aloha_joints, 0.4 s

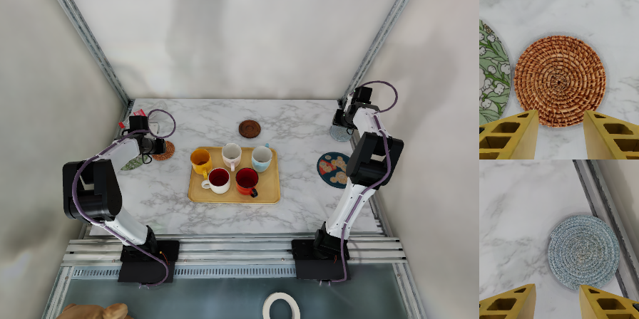R joints -17 122 100 -35 0 -1, 517 -471 107, 52 -17 -84, -31 -95 1, 31. L joints 6 97 59 -22 -1 1, 405 337 73, 51 4 -86, 8 -100 0, 30. Camera -109 -6 852, 50 -1 -86, -1 -100 1
[0.101, 1.686, 1.035, -0.378, -0.010, 0.019, 0.33, -0.290, 2.121, 1.747, -0.610, -0.001, -0.009, 0.33]

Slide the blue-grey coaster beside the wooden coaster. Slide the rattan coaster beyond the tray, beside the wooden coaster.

[0.101, 1.686, 1.035, -0.378, -0.010, 0.019, 0.32, -0.335, 2.161, 1.755, -0.620, -0.001, -0.008, 0.33]
